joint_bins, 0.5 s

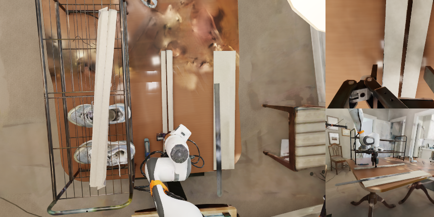R joints 24 35 -12 -122 15 157 -2, 559 107 11, 3 0 -100, -3 100 0, 72. Camera 792 244 1122, -9 -9 -99, 0 -100 9

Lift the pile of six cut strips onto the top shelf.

128 129 129 128 128 129 128 208
